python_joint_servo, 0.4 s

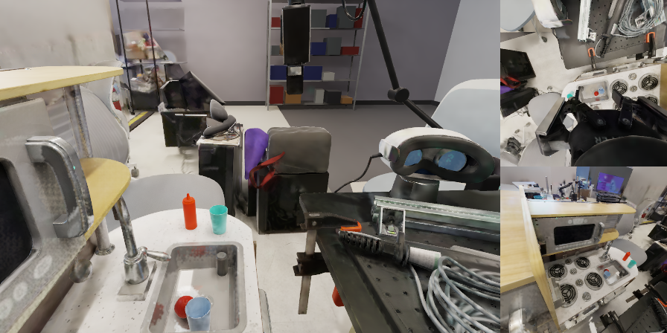R joints -10 -15 -5 -144 -10 126 2, 403 -130 401, -9 -9 -99, 18 98 -10, 75. Camera 478 283 447, -2 -92 -39, -100 2 0
arm.servo_j([-0.170, -0.259, -0.086, -2.507, -0.177, 2.192, 0.037])
arm.gripper.move(0.075)

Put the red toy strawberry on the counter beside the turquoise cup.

arm.servo_j([-0.182, 0.198, -0.098, -2.316, -0.008, 2.480, 0.012])
arm.gripper.move(0.063)
